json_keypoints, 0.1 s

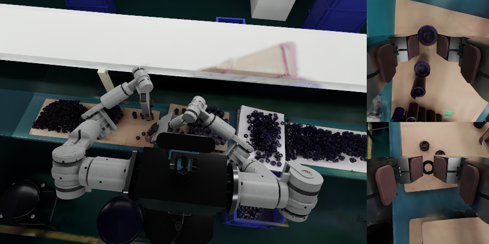R 373 248 56, 10 56 -82, 99 -16 1, 21. L 530 273 32, 1 0 -100, -99 -16 -1, 32. Camera -184 -2 1309, 48 3 -88, 10 -99 2
{"right": {"points": [361.7, 180.7, 154.7, 353.1, 251.5, 56.1, 393.5, 244.9, 56.4]}, "left": {"points": [529.3, 273.3, 151.8, 504.2, 268.7, 31.6, 556.0, 277.3, 31.9]}}

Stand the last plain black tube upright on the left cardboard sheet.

{"right": {"points": [359.9, 192.2, 130.8, 351.4, 263.4, 32.4, 391.6, 257.1, 32.8]}, "left": {"points": [529.3, 273.3, 151.7, 504.5, 268.7, 31.6, 555.6, 277.2, 31.9]}}
